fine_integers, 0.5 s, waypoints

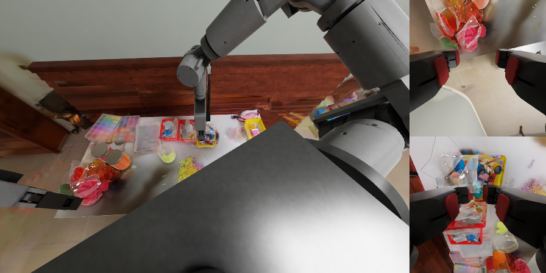R 492 -237 64, 0 0 -100, -85 53 0, 39. L 447 373 216, -1 2 -100, -71 -70 -1, 106. Base. Head -32 58. Camera 131 -31 726, 44 -28 -85, -53 -85 0
49211,-23693,6401,15238,-27461,59,3877,44738,37275,21599,-28868,12049,181,10600,0,0,0,-5574,10129

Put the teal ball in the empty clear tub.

49238,-23727,6064,15222,-27460,37,5116,44740,37266,21602,-28873,12054,168,10597,-2,10,-2,-5567,10112
